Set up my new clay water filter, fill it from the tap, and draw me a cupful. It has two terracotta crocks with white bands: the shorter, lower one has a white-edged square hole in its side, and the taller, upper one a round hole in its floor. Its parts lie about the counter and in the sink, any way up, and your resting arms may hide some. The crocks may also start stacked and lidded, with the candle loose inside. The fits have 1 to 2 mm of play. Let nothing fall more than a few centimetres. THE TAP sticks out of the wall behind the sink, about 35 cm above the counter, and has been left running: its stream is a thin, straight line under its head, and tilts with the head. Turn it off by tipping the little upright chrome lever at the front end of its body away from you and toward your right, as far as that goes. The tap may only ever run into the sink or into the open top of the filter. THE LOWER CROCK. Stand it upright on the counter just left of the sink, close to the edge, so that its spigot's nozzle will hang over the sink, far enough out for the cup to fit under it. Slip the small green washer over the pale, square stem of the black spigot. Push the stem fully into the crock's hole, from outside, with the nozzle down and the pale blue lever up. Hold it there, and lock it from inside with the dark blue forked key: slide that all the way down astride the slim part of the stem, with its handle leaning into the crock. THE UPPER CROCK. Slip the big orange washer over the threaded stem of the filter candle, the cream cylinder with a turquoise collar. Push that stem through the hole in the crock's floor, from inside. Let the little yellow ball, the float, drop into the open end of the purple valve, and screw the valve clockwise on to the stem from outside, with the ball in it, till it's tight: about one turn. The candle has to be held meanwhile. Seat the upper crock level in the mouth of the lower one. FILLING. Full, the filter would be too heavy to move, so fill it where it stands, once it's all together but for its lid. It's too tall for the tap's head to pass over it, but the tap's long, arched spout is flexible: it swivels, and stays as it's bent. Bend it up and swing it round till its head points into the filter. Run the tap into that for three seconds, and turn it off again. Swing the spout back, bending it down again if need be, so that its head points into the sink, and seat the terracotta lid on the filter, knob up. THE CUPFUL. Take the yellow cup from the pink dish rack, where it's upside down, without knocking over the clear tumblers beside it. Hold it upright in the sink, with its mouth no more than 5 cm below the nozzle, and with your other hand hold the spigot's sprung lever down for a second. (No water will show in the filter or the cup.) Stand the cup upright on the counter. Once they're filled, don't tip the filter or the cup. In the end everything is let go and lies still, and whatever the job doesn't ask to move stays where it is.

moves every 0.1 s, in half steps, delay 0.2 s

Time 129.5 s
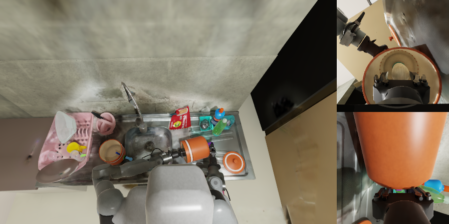C562 R584793341514538592490408539033e593745184 L555791332596501526487588546068e405760280

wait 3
L499502502488500497500
L498502503475500495500
L498500503447498487500
L496500502423498480500
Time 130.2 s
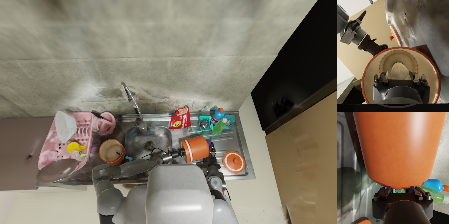C562 R585793342514537592490408539033e593745184 L555791332596501526488591540068e405760280

L498498499410500475500
L499498502404500473500
L499496502400500473500e510526459
L501494498401500471500e511526458
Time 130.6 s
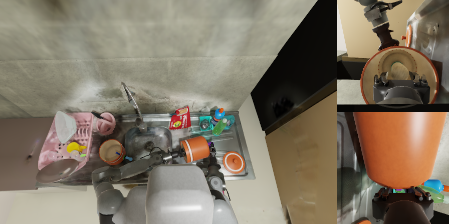C562 R585793342514537592490408539033e593745184 L554792333597502526503599483068e405762275

L500494500402498469500
L500498500403498472500
L499498502403500472500
L502496501403500472500
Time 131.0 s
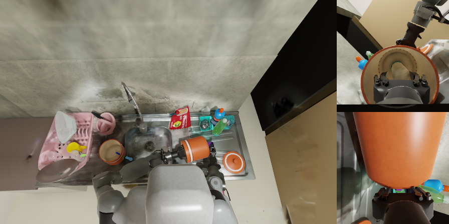C562 R585793342514537592490408539033e593745184 L554791333597501526519566427068e406766269

L501498503403500472500e519522467
L500500500403500472500e525526459
L498500503401498471500
L499498502401498471500
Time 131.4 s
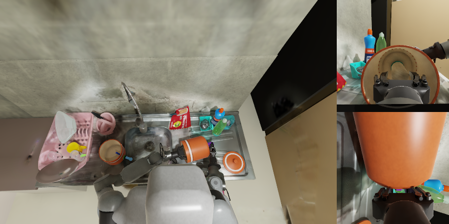C562 R585793342514537592490408539033e593745184 L554792333597500525525485404068e410770265

L499498502403500472500
L500498500403500472500
L498496503401498471500e538524453
L499498502401498471500e538522453
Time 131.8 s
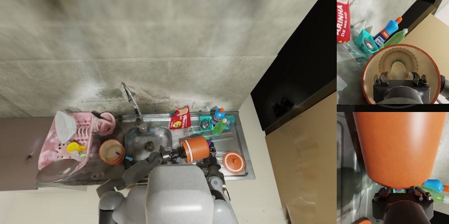C562 R585793342514537592490408539033e593745184 L554793333597500526515420442068e415774257

L498498503401498471500
L498500503403498472500
L498498503409498474500
L497498501415498475500e498500496
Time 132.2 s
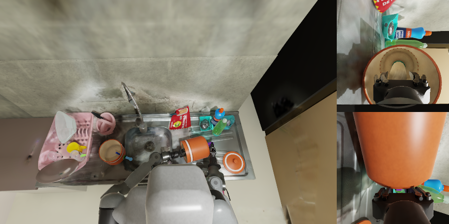C562 R585793342514537592490408539033e593745184 L554793333596500527499400504068e421777250

L496498502440498483500e476492516
L499504497466502494500
L503496499486500496469
L501496503497500498469
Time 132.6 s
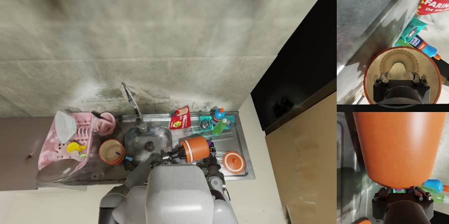C562 R585793342514537592490408539033e593745184 L554793333596500528482423561068e422778247

L501496503500500500479e496498507
L502498501500500500488
L500498500501500498488
L500498500501500498488
